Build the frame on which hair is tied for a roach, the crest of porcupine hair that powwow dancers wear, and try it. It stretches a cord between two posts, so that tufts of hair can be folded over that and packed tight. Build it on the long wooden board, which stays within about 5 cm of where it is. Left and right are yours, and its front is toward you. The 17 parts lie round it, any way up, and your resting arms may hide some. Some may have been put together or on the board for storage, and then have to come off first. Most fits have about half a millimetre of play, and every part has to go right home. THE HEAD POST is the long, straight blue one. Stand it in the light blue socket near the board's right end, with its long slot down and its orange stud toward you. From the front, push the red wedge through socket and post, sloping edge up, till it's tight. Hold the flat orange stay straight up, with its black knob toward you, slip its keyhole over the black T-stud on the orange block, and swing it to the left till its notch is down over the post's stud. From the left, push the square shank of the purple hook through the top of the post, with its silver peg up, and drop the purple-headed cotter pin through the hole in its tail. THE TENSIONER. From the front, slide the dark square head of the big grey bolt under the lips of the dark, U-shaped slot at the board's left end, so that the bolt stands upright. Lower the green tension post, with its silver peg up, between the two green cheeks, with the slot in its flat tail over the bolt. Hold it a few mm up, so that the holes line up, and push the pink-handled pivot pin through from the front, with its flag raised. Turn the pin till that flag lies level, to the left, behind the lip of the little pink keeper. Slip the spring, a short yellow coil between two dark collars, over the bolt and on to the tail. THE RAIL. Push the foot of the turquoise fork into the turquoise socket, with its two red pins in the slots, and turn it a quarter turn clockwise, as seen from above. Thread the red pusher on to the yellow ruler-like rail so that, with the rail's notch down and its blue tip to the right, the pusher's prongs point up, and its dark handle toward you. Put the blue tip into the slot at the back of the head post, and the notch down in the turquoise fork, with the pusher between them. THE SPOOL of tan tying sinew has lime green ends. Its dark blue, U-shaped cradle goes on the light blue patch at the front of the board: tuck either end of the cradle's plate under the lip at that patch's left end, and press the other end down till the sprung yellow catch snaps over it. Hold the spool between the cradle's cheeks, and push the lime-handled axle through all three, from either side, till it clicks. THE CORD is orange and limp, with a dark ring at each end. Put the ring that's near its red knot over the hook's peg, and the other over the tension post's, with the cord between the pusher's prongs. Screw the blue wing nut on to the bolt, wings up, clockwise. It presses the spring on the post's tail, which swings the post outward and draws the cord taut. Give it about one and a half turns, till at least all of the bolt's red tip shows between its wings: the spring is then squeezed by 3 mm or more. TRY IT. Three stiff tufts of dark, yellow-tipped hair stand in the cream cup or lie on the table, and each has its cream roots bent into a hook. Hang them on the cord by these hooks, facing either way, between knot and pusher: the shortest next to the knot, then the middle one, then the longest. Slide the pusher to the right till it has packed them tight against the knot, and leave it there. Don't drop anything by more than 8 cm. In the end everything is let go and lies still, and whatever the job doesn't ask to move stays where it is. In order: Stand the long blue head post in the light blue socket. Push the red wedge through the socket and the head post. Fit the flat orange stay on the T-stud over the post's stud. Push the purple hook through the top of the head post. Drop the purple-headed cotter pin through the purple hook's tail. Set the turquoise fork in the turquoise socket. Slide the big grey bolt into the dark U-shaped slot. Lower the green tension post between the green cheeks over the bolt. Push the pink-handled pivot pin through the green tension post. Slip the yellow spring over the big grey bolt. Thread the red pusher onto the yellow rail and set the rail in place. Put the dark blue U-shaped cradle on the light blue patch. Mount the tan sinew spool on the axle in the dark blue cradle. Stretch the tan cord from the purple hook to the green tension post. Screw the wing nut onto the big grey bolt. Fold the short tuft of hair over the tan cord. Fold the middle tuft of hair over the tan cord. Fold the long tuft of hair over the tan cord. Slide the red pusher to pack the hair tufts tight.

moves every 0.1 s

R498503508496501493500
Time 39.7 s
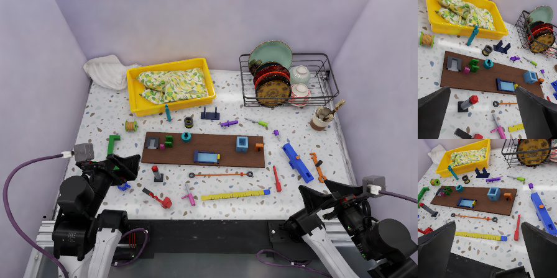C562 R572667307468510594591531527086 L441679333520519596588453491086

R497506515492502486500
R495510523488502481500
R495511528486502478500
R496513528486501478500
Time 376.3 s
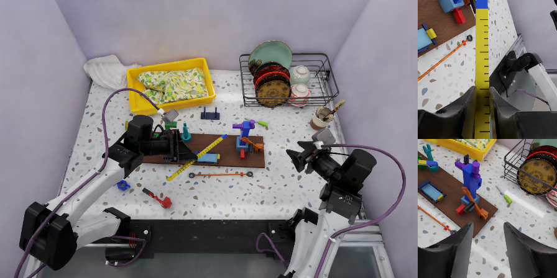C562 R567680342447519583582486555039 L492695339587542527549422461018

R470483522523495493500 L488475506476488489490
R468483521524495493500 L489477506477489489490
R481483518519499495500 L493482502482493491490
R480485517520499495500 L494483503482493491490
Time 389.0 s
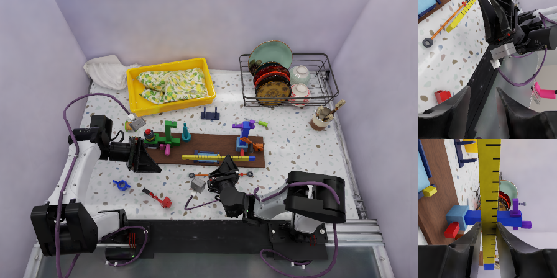C562 R517711346473511595508401514018 L464693329591540508538423448034

R513512515505512495490 L499504480517519503500
R508504509504508498490 L498506480516519505500
R501495502503503501490 L495509480515519508500
R499494501 L494510479514519510500
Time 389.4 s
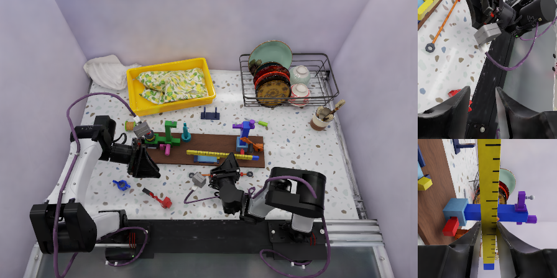C562 R521714350483508598506401510018 L464694325590543499528440425034

R499498500 L492511480513519511505
L490511480512519512505
L489511480512520513500
L488512480512520513500
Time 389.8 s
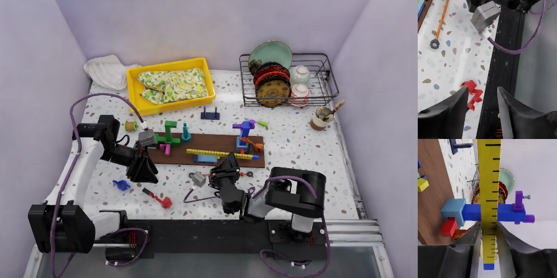C562 R521713351483507598506401509018 L462697323585553491518456412038

L487512480511521514500
R500502500 L485512480511520514500
L484511481511521514500
L484511481511521514500
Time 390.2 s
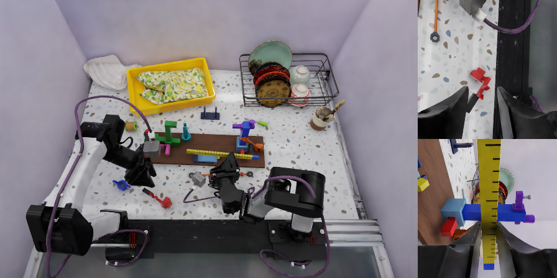C562 R521713351483508598506401509018 L459700321576563484504472404038

L484512483511521514500
L484513484511521514500
L483514485511521513500
L483515486511522513500
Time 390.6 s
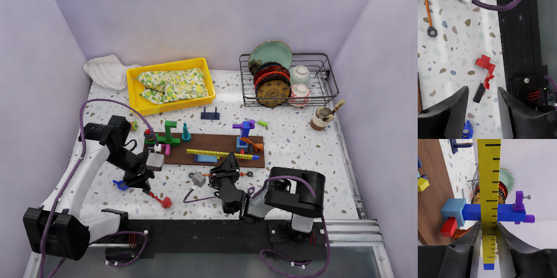C562 R521713351483508598505401509018 L457702320565574480486486402038

L484517488511522513500
L485519489510522512500
L487523490510522512500
L487525490508521511500
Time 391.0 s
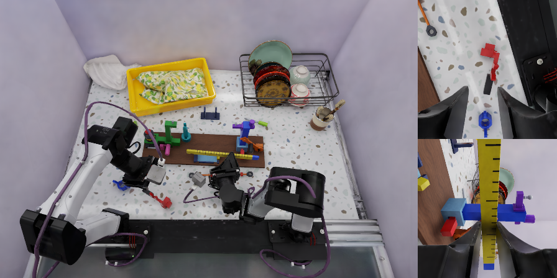C562 R521713351484508598505401509018 L456705320554582479465499406038

L488524489505517509500
L489521488502512507500
L490519486500509506500
L492519483498508506500
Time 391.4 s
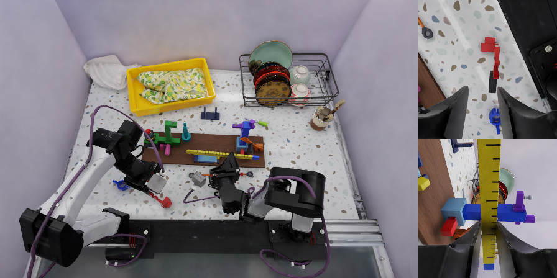C562 R521714351484508598505400509018 L455709320548585479453505412038

L492519482497507506500
L492519482496506506500
L491517483496505506500
L491514484495504505500
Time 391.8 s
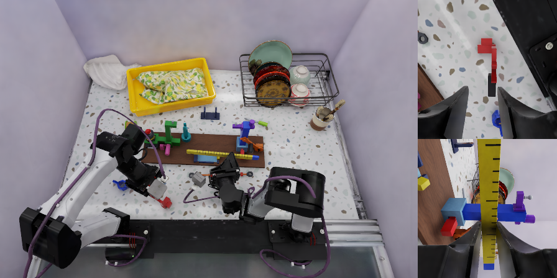C562 R521714351484508598505400509018 L456711319546586478448506415038

L490512485495502505500
L490511485495501504500
L490511485494500505500
L490511485494500505500
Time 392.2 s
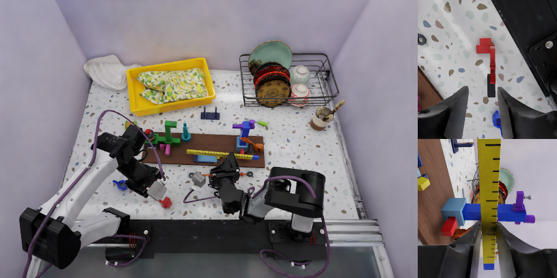C562 R521714351484508598505400509018 L455712318545586477446505416038

L491509487495500504500
L493505489496500503500
L496502492497500502500
L498500495
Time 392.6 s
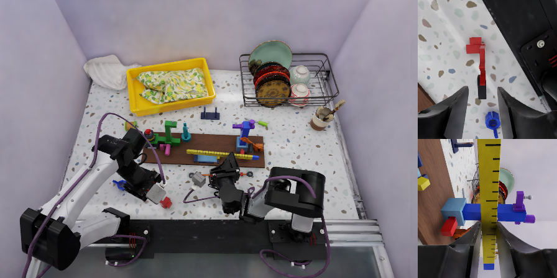C562 R521714351484508598505400509018 L453714316542587474446501416038

L499500498
hold
hold
hold
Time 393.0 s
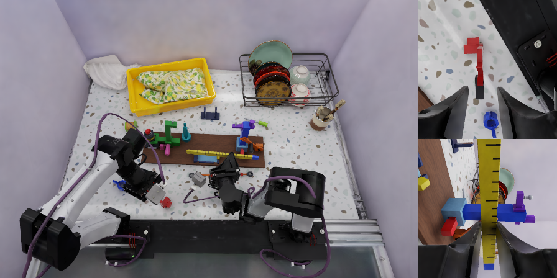C562 R521714351484508598505400509018 L453714315542587473446500416038

hold
L510510504502495499500
L519520508505491499500
L524529505505492498495
L524528505506493497495
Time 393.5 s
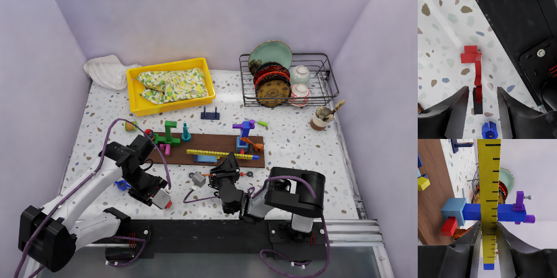C562 R521714351484508598505400509018 L456721313541587473447499415036

L519518509505493497500
L517515508505494497500
L515512508504495497500
L514514504503497498500
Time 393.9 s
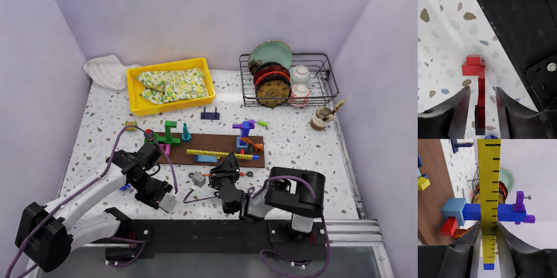C562 R521714351484508598505400509018 L459726312542587475449500414034

L511509505503497498500
L509507505503497498500
L507506504502497498500
L506507502501498499500
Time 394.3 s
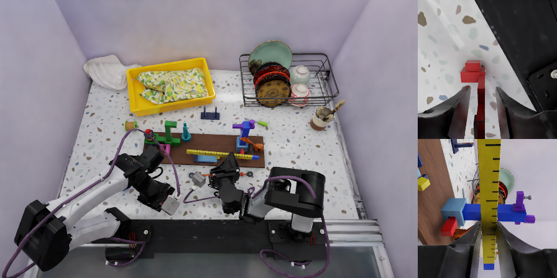C562 R521714351483508598505401509018 L461729311542588475449500414034

L506506500
L506506500501500499500
L505507500
L505504502
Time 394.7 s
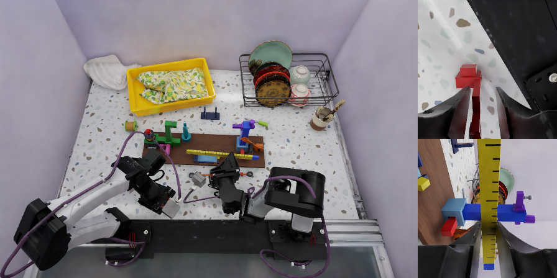C562 R521714351483508598505401509018 L461731309541588474447499415034

L505503504
L505501505
L505500505
L504500505
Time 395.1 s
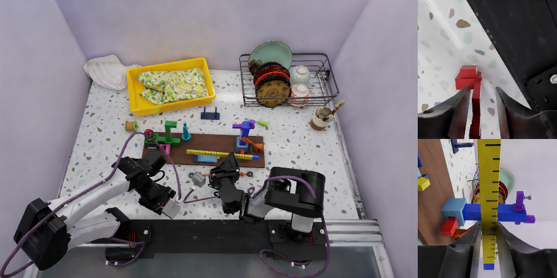C562 R521714351483508598505401509018 L461731309541588474447499415034

L504500505
L503500504
L503500503
L501500501
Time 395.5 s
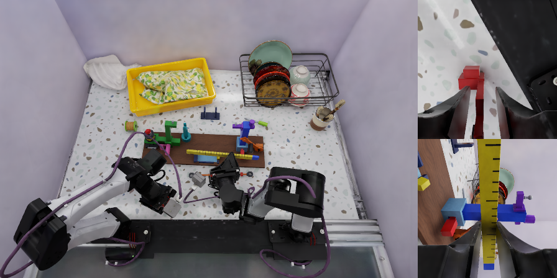C562 R521714351483508598505401509018 L462731310542587476449501414034

L501500500
hold
L500500500500500501466
L499500500500500501466
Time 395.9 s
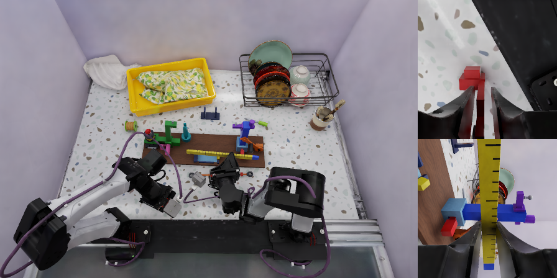C562 R521714351483508598505401509018 L462731310542587476449501414022

L499500500500500500479
L500500500500500500493
L500500500500500500493
L500500500500500500493
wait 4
L497487499498497502493
L495474498497495504493
L499465509499488505493
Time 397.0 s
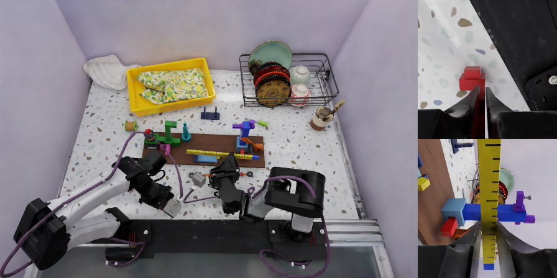C562 R521714351483508598505401509018 L461731310540588475450498413008

L506459521502482504493
L509461529504476504493
L508466530504473504493
L506470529503472504493
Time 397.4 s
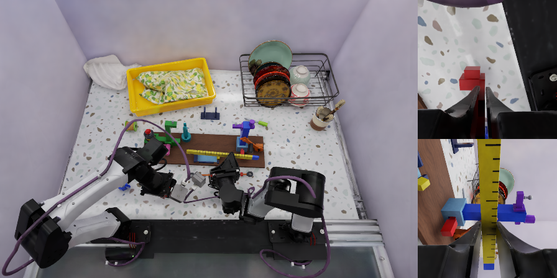C562 R521714351483508598505401509018 L463720317540590486470499405008

L505471528503471504493
L504472528503471503493
L503473528503471502493
L503475527504471501493
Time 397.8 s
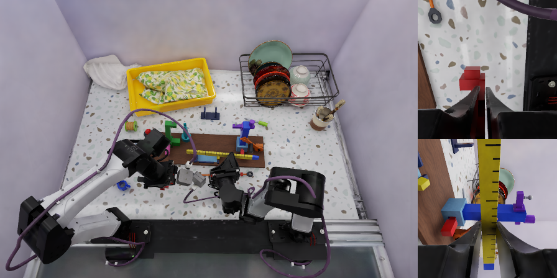C562 R521714351483508598505401509018 L464714323538593497495500400008

L502477526504470501493
L502478527504470501493
L503479528504469500493
L503480529504469499493
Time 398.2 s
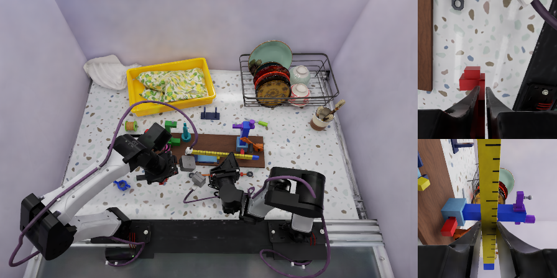C562 R521714351483508598505401509018 L464711326534594506517500401008

L503480530505469499493
L504480531505469498493
L505480532506469498493
L506481532506469498493
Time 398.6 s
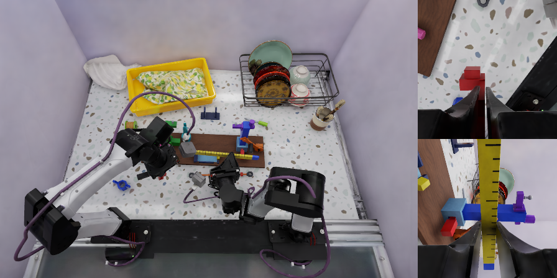C562 R521714351483508598505401509018 L463709331527595515546501411008

L506482532506468498493
L507483532507468497493
L508483532507468497493
L508483532507468497493
